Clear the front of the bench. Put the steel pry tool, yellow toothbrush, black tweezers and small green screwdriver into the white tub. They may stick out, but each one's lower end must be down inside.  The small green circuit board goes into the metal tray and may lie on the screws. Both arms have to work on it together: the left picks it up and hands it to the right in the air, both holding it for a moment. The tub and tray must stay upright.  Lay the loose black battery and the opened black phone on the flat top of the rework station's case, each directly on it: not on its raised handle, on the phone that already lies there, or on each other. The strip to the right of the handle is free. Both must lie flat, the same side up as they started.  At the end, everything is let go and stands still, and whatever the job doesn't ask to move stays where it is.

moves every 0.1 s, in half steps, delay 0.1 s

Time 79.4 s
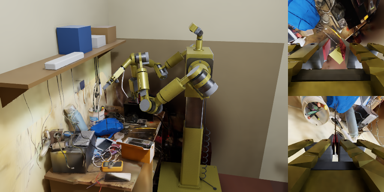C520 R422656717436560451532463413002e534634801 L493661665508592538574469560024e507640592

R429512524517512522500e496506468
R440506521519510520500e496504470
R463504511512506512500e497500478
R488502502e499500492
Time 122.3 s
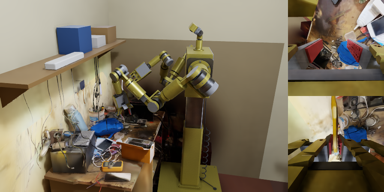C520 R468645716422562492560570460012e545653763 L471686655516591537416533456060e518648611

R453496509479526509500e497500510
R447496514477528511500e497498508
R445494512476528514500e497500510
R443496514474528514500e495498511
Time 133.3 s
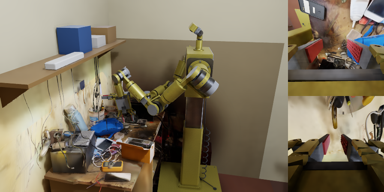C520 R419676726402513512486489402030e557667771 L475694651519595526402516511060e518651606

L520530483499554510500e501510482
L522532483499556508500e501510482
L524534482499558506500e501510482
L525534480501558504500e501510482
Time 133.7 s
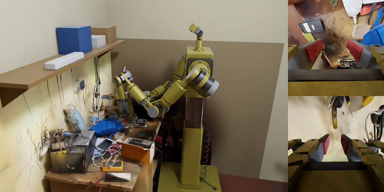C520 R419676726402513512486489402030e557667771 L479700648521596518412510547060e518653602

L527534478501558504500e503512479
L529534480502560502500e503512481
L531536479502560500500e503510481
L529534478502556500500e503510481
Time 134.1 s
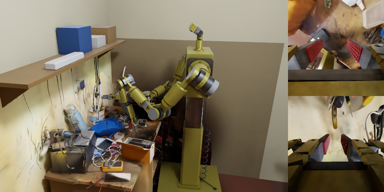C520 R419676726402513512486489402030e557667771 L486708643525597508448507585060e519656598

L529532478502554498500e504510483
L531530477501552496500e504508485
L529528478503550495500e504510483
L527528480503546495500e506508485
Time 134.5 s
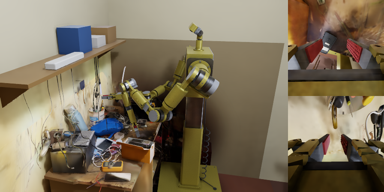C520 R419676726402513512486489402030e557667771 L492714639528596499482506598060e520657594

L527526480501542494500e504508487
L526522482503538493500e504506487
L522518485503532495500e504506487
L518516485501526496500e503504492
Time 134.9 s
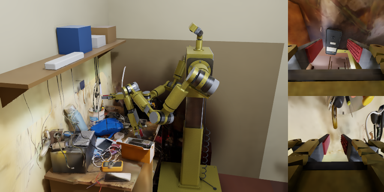C520 R419676726402513512486489402030e557667771 L498720635531595492519503598060e521659591

L514514488501522496500e501504494
L511510492501516496500e501502496
L507504495500508498500e502502498
Le500500500
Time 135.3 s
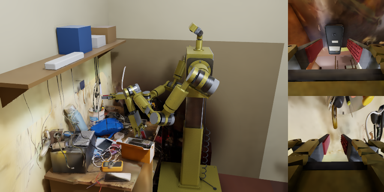C520 R419676726402513512486489402030e557667771 L501722633532594488533501595060e521660590

hold
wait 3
L500508500
L500516498
L500520498
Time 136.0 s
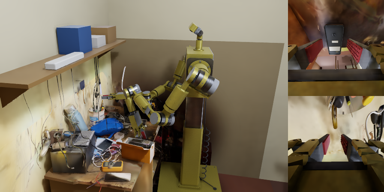C520 R419676726402513512486489402030e557667771 L501724633532594488534501594060e522660590

L500520498
L500518498
L500516500
L502512500
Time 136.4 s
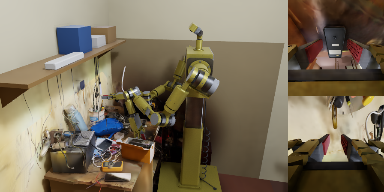C520 R419676726402513512486489402030e557667771 L501727633532594488534501594060e522661589

L502510498
L500508500
L500508500
L500504500500500500495
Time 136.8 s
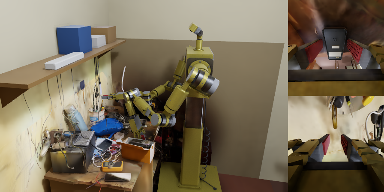C520 R419676726402513512486489402030e557667771 L501730632532594488533501594060e523661589

L500502500500500500495e495496493
L500500500500500500495
L500500498500500500492
L500500500500500500492
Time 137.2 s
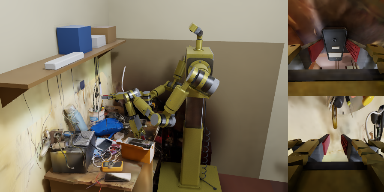C520 R419676726402513512486489402030e557667771 L501731632532594488534501594055e522661588

L500500500500500500492
L500500500500500500492
L500500500500500500495
L500500500500500500495
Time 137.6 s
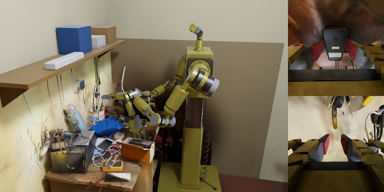C520 R419676726402513512486489402030e557667771 L501731632532594488534501594050e522661588

L500494500500500500506
L500488500
L500480500
L500474500
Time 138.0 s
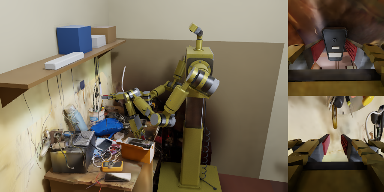C520 R419676726402513512486489402030e557667771 L501730632532594488534501594050e522661588

L498472500
L498472502
L500476502
L500488500
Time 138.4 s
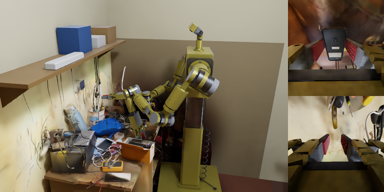C520 R419676726402513512486489402030e557667771 L501724632532594488534501594050e521660588

L498498500
hold
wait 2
L499500504e498498502
L496496517500492500500e495494507
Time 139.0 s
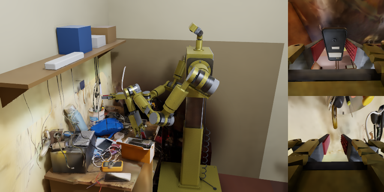C520 R419676726402513512486489402030e557667771 L501722632532594488534501594050e520659589

L490492532500484502500e492490511
L484488547501478506500e488484516
L482484559501470506500e485480520
L480478570501466504500e481474525
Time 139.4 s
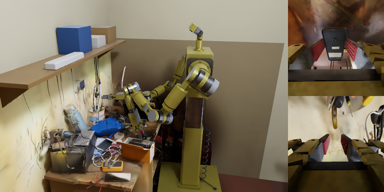C520 R419676726402513512486489402030e557667771 L499720640531595493519501598050e518656592

L478474576503462504500e480470529
L477470582503458504500e480468529
L478466588501456504500e478462533
L478462590502456502500e479460535
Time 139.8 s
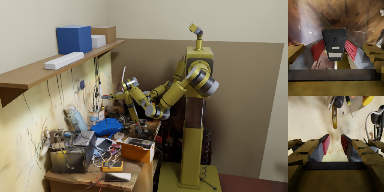C520 R419676726402513512486489402030e557667771 L494715658529596503487500599050e514650598

L480460590502454500500e482460533
L484458585502456498500e484460533
L485458579502458498500e486462530
L486460575502460498500e488464528
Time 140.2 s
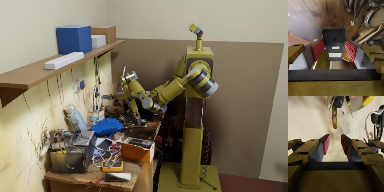C520 R419676726402513512486489402030e557667771 L490706677526595514453500589050e510641605

L489462566501464496500e489466524
L492466558501468496500e493470521
L494472545502476498500e494478515
L497480533502482498500e495482511
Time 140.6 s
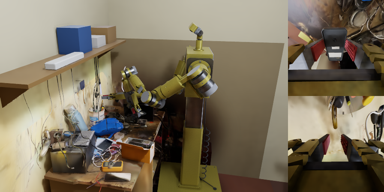C520 R419676726402513512486489402030e557667771 L488699689524595521433500574050e508635610

L497488519502490498500e499490506
L499496506e501496504
hold
hold
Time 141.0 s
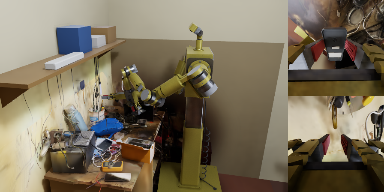C520 R419676726402513512486489402030e557667771 L488697694524594524427501568050e508632612

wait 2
R500498502500502498500e499498496
R502494512499506496500e495496497
R503488522499508494500e492494499
R506488529501510490500e492492499
R511488533500512486500e488490498
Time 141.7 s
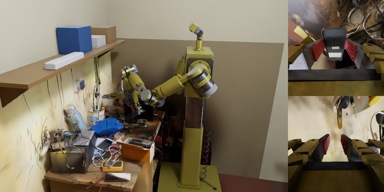C520 R420676731403518517481490402030e556666770 L488697694524594524427501568050e508632612

R519492532501512480500e483486496
R526498525502510473500e481484497
R536508515503504467500e481482497
R549516501505498463500e482484499
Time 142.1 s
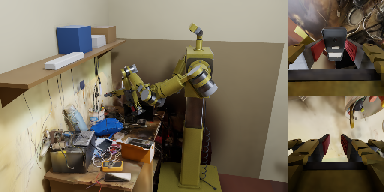C520 R425676737410534526471497404030e553663770 L488697694524594524427501568050e508632612

R559522488505494461500e481482497
R571526474508486456500e481480495
R583524460510476454500e479478497
R590520453510470456500e481480497
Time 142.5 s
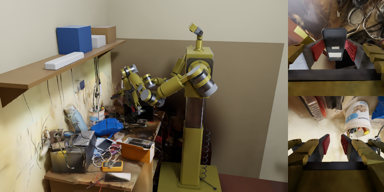C520 R439681734423560522480511403030e549659769 L488697694524594524427501568050e508632612

R596516452512464456500e481480495
R598510452514460460500e483480494
R595502456513460466500e483482496
R592500465514460470500e486484498
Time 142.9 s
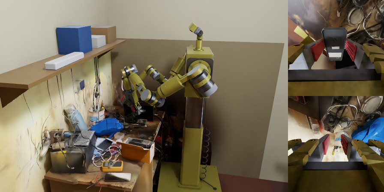C520 R457685726439578512508522403030e545655769 L488697694524594524427501568050e508632612

R581496472512462474500e490486497
R566496483511468480500e492488497
R549494487508476487500e494492499
R527496492503486492500e496496499
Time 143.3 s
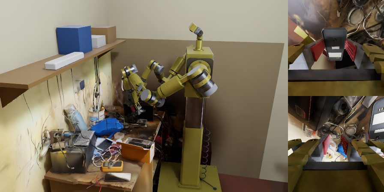C520 R475685720453588506539526412030e543652768 L488697694524594524427501568050e508632612

R510498497502494498500e500500500
hold
hold
hold
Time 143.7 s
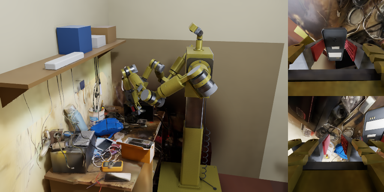C520 R478684719456590505545527415030e542652768 L488697694524594524427501568050e508632612

hold
R505504495499496496500e498498502
R513512480499490490500e493490505
R524520466498482484500e485482508
R535524459495478478500e481478511
R544524455494476473500e480472513
